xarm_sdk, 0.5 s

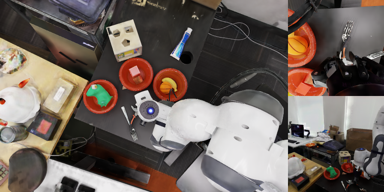R 485 133 40, -2 -1 -100, -29 96 -1, 40. Camera 482 174 1144, 7 -8 -99, -75 -67 1
arm.set_servo_cartesian([484.6, 133.1, 39.9, -179.6, -1.4, -163.0])
arm.set_gripper_position(385)

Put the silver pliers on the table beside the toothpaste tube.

arm.set_servo_cartesian([488.2, 134.7, 21.8, -179.6, -0.3, -161.8])
arm.set_gripper_position(390)
